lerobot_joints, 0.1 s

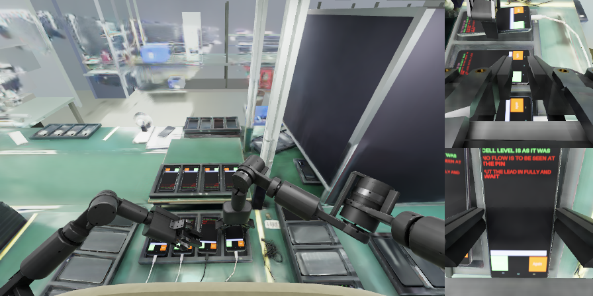R joints -33 102 29 -53 39 91 51, 491 -49 36, 10 2 -100, 5 -100 -1, 73. L joints -104 -79 131 -110 -48 78 39, 431 89 87, 2 -70 -71, -100 -3 0, 17. Torso joints 93. Base. Camera 113 0 753, 80 0 -61, 0 -100 0
{"right_j1.pos": -33.1, "right_j2.pos": 101.7, "right_j3.pos": 29.3, "right_j4.pos": -52.8, "right_j5.pos": 38.8, "right_j6.pos": 90.5, "right_j7.pos": 50.7, "right_grip.pos": 95, "left_j1.pos": -103.7, "left_j2.pos": -78.7, "left_j3.pos": 130.9, "left_j4.pos": -110.4, "left_j5.pos": -47.7, "left_j6.pos": 77.9, "left_j7.pos": 39.3, "left_grip.pos": 23, "t1.pos": 93.0, "forward.pos": 0.0, "left.pos": 0.0, "turn_left.pos": 0.0}

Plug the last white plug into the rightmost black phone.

{"right_j1.pos": -33.2, "right_j2.pos": 102.1, "right_j3.pos": 29.2, "right_j4.pos": -52.2, "right_j5.pos": 38.4, "right_j6.pos": 90.3, "right_j7.pos": 50.7, "right_grip.pos": 80, "left_j1.pos": -103.7, "left_j2.pos": -78.7, "left_j3.pos": 130.9, "left_j4.pos": -110.4, "left_j5.pos": -47.7, "left_j6.pos": 77.9, "left_j7.pos": 39.3, "left_grip.pos": 25, "t1.pos": 93.0, "forward.pos": 0.0, "left.pos": 0.0, "turn_left.pos": 0.0}
